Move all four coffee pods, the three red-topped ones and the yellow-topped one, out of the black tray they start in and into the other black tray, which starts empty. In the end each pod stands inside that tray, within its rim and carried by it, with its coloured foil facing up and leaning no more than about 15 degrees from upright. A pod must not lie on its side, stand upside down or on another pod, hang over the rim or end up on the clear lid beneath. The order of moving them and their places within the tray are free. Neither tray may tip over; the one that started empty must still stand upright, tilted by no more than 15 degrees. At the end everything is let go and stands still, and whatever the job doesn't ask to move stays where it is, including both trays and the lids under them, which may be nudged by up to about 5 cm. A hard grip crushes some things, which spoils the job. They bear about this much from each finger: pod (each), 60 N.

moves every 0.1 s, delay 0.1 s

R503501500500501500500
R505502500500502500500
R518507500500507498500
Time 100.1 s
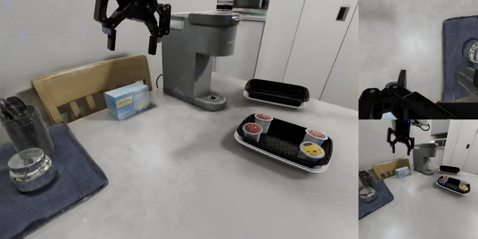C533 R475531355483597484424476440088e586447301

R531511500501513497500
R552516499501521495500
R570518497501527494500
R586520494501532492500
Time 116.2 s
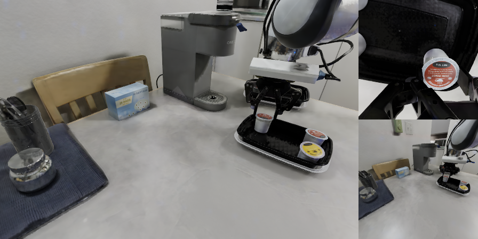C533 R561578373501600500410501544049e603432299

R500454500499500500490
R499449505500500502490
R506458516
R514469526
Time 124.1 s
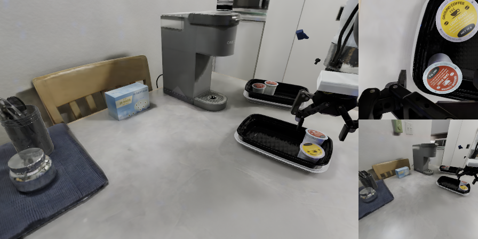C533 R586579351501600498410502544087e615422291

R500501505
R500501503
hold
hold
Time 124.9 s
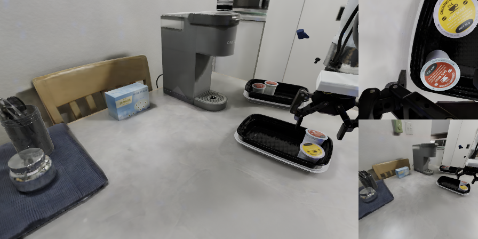C533 R586579352500600500410500544086e615422291

R500500500500500500460
R500500500500500500460
R500500500500500500460
R500500500500500500460
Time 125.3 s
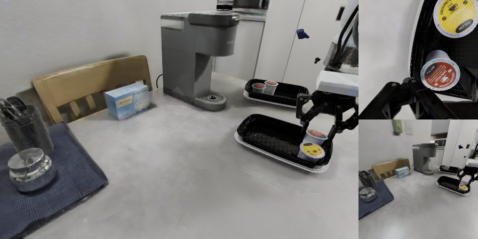C533 R586579352500600500410500544052e615422291

R502494497498500499460
R503489495497500498460
R503475495497500498460
R503461495
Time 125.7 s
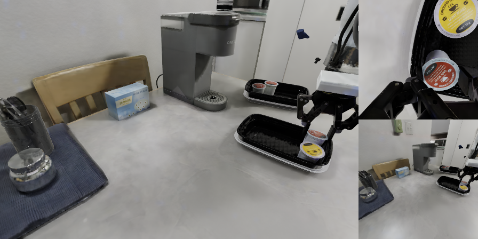C533 R587579352501600499410501543049e616421290

R500449501500501500490
R498442505501501501490
R503450515501499501490
R508461524500498500490
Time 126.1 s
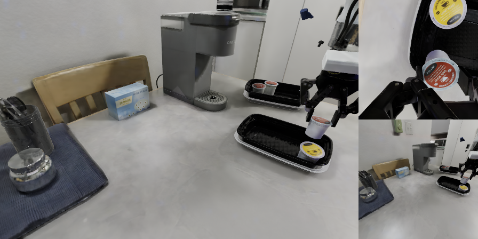C533 R586568355500600500409500542049e623418286

R517476542499494499490
R523487558499491498490
R528495572498488498490
R529500581498487497490
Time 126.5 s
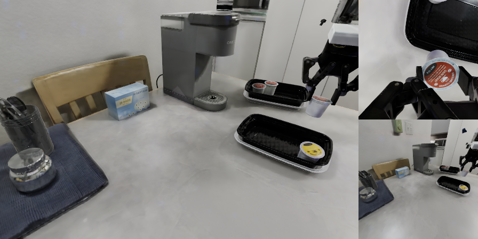C533 R590559366498600502407498536049e627417285

R528504586498486497490
R526506588498486497490
R525507588498486497490
R523508588497486497490
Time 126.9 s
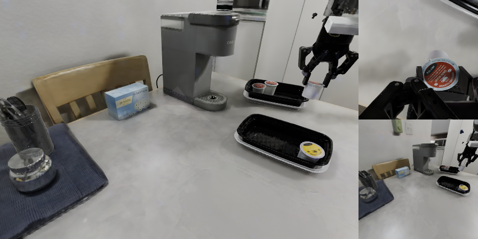C533 R599559390498600502403498523049e621423297

R521509586497486497490
R519510584497486498490
R515510572498488498490
R512510561498490499490
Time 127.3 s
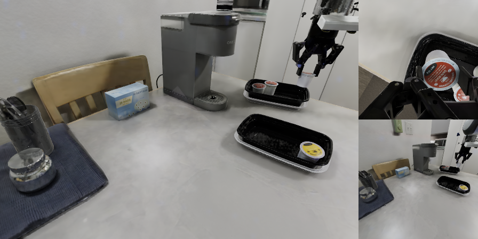C533 R606560414499600502400499510049e617432311

R506509542498493499490
R502506528497496499490
R499503515497498499490
R497500508
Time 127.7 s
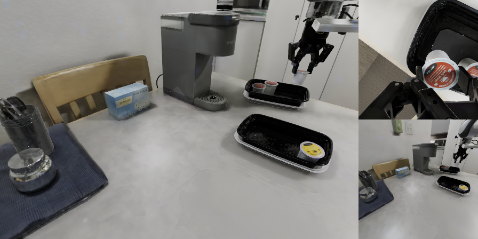C533 R609563426500600501400500503049e617441320

R498498504
R499497502
R500497501
R500498501
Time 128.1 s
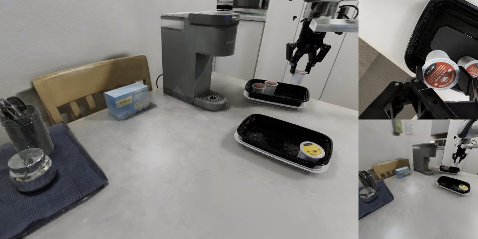C533 R609563427500600500400500502049e616442321

hold
hold
hold
hold
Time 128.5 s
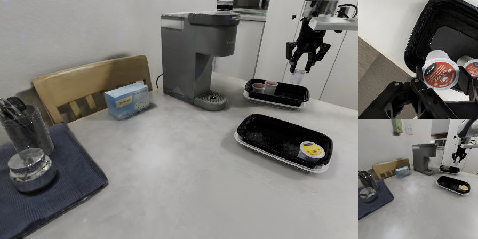C533 R608563427500600499400500502049e616443321

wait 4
R500506505503500500490
R499512511505500500490
R499523511505500500490
R498532508504500500490
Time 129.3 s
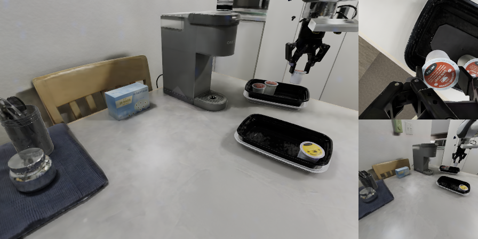C533 R609564428500600501400500502049e616444322

R498535505
R497533505
R497525505
R497517506502500502490
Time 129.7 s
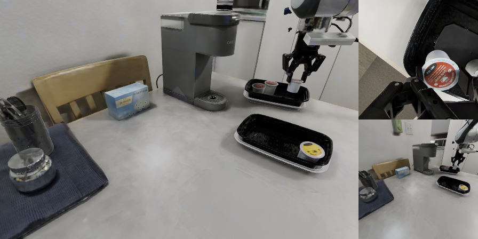C533 R609573429502600501400502502049e615448325

R498510501500500502490
R499507496498500502490
R498504496
R497502497
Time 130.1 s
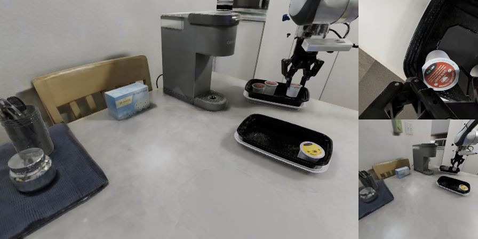C533 R609577428502600500400502502049e615450326

R497501498500500502539
R496501499500500502539
R498496496499500501539
R500491493497499501530
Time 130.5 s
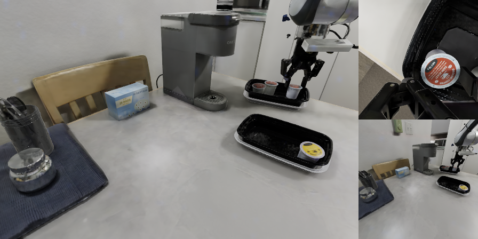C533 R609577428501600500400501503062e615450326

R500480494498500500521
R501470495499500500512
R498465492501501500500
R497465487502502500500
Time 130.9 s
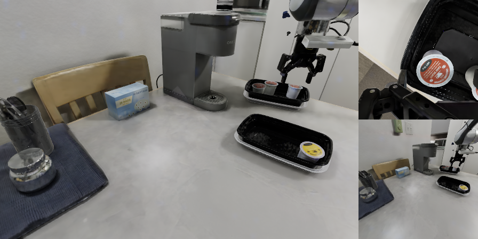C533 R608574427500600498400500502087e615448325

R492474468502504499500
R487484448501507498500
R481492428500510498500
R477494416501511498500
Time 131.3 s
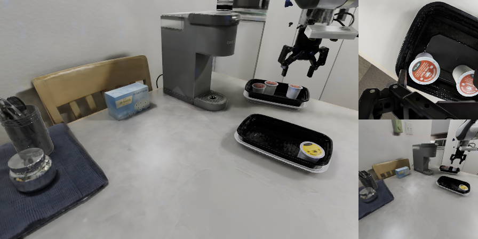C533 R604568422499600498400499505087e615442320

R477494409502512498500
R478492405502513498500
R479491404502513498500
R480490404502513498500
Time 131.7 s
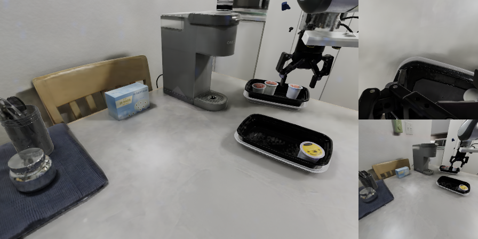C533 R594569400499600497401500515087e613433308

R481490405503513498500
R481490406503513499500
R480491407503513500500
R479491408503513500500
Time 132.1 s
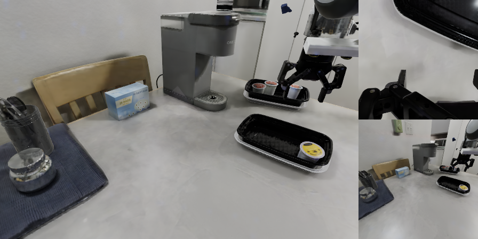C533 R586568375501600498404502527087e615424295

R480496411503513501500
R480500415502512501500
R484509427502511502500
R487516439502509502500
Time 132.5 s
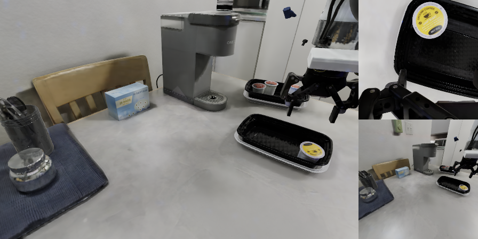C533 R578569351502600498407503537087e618419285

R493521459502507501500
R497524473502505501500
R500522486502504501500
R502521493502503501500
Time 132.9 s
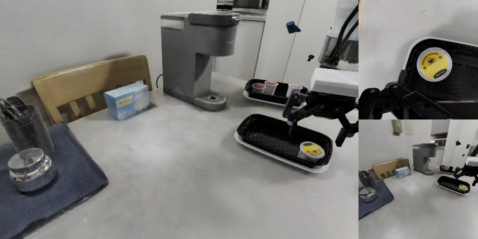C533 R575575339501600498409502542087e617419283

R503514496
R504508498
R503503500
R502501500
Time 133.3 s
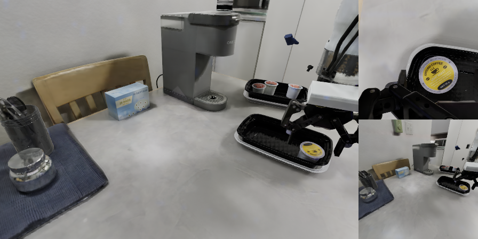C533 R575579337501600498410502544087e613421285

hold
R502500499
R503501498
R503500498
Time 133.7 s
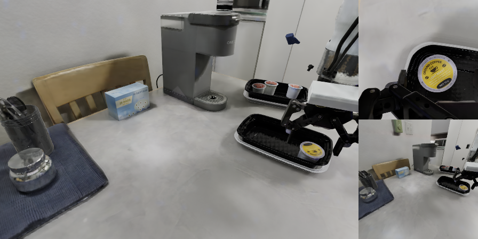C533 R575579338500600499410501544087e613421285

R502500498
hold
hold
hold
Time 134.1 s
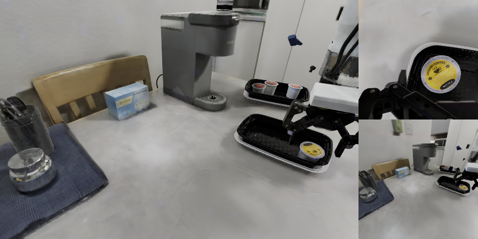C533 R575579337500600500410501544087e613421285

hold
R499498500500500500460
R499498500500500500460
R499498500500500500460
R499498500500500500460
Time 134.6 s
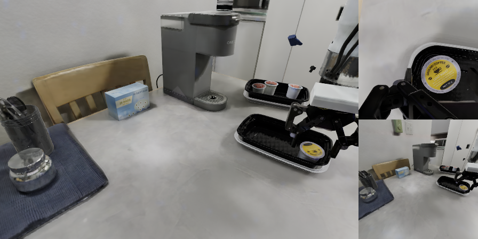C533 R575579337500600500410501544069e613421285

R499498500500500500460
R499498500500500500460
R502493497499500499460
R504489495498500498460
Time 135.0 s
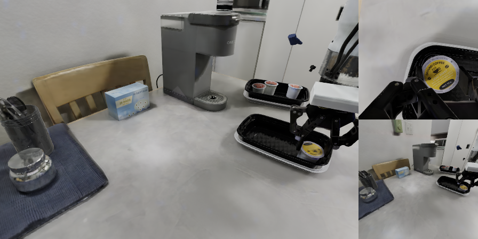C533 R575579337500600500410500544049e613420285

R505475494498500498460
R504464494
R502454499
R500449503501502501490
